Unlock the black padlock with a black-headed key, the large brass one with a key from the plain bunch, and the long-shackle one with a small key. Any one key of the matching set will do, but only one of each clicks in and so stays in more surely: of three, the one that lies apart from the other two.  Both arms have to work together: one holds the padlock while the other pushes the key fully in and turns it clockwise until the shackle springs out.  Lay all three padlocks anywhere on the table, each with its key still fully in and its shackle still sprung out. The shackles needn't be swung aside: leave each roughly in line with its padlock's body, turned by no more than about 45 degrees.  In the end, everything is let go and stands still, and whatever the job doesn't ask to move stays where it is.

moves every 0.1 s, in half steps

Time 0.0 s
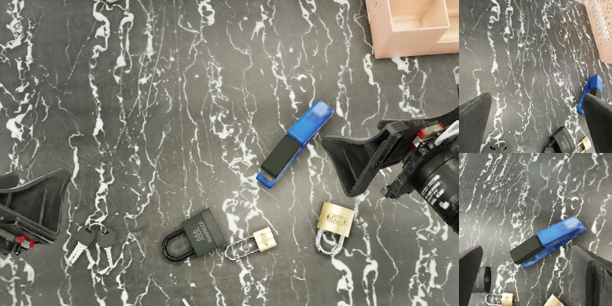C576 R534643294451532581584543534088 L441643281524524594581442494088

R470506497486494496460 L488498519499486491460
R442512492474488492460 L477496536502472483460
R418516485463484489460 L467494551504460475460
R409504483463484489471 L465484560509456472472
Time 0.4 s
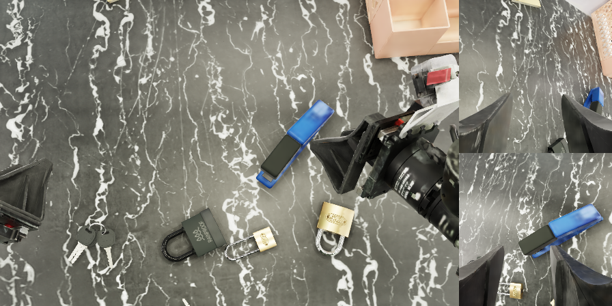C576 R525647292447545572583543535039 L439646285514526595577437506040

R442500488474494492475 L473478546512466477476
R446502483475496489488 L471468542516464477488
R444508479473496486500 L470462543520462475500
R449504484477496488500 L477468536517468478500
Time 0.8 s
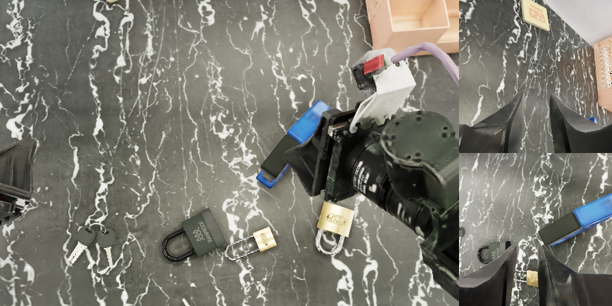C576 R515650289445558561584542535021 L435646291500524597569429517023

R442508476475494485500 L474472536518466476500
R447512468474496483500 L472466535523464475500
R453508474478498483500 L474468531522470478500
R447512464477496481500 L473472529521468476500
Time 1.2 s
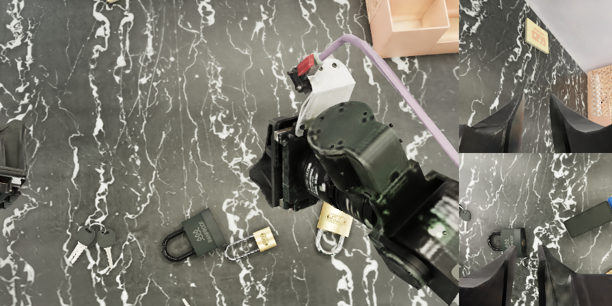C576 R505653284447569550585540535021 L431645295488520597558422524023

R450516457478496478500 L472472528522466474500
R454512464481496479500 L477472525521470476500
R452516456480496477500 L476474523523470475500
R456518452480496474500 L473470521526468473500
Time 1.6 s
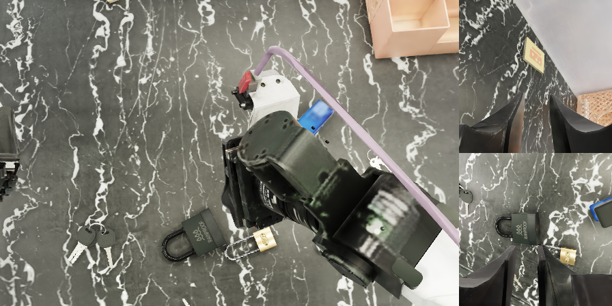C576 R497656277453579539587534536021 L428644299476517596547416526023

R462514455483498475500 L476472519525470476500
R462518446484496472500 L476476514525470476500
R466522441485496470500 L475476512527468475500
R471518450487498473500 L476476510525472476500
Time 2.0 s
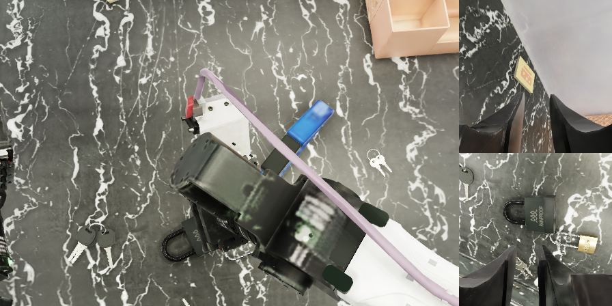C576 R489660268461587529588526539021 L425643301464512593534409525023

R472522440487496470500 L477478509527470475500
R477522437490496467500 L475478505527470475500
R481518444491496468500 L479480503525472476500
R482524437494494469500 L477482500525472476500
